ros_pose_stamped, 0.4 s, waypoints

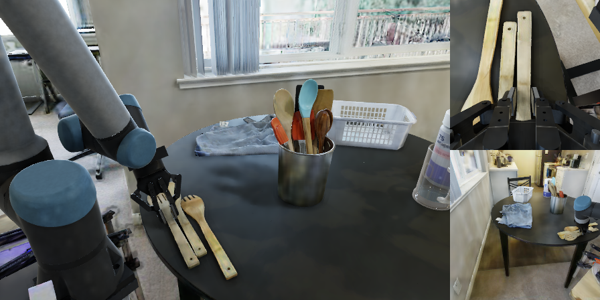R 225 24 30, -5 -52 -85, -92 36 -17, 21. Camera -118 -486 506, 66 60 -45, 67 -75 -3
pose: {position: {x: 0.2249, y: 0.0235, z: 0.0296}, orientation: {x: 0.526, y: -0.806, z: 0.213, w: 0.168}}
gripper: {position: 0.0205}

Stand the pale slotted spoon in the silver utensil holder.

pose: {position: {x: 0.2982, y: -0.0292, z: 0.1391}, orientation: {x: 0.535, y: -0.831, z: 0.131, w: 0.080}}
gripper: {position: 0.0000}
